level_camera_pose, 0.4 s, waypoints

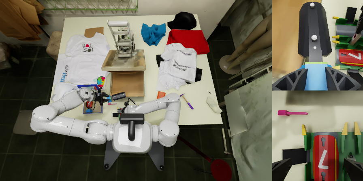R -130 1225 208, -35 92 19, 93 33 13, 71. L -255 1142 310, 59 80 14, 23 0 -97, 30. Camera 1343, -1 95 32, 100 1 0
R468806302465592519593533513071 L436785328559580514523500403030

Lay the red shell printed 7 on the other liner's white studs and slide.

R463811299498599516599500514072 L436785328559580514523500403000
